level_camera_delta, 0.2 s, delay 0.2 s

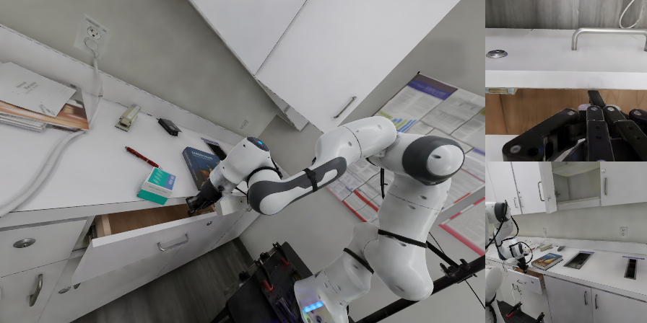R 74 398 433, -7 99 7, -68 0 -74, 0. Camera 356, 22 29 93, 80 -60 0

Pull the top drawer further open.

R504517489502501502499
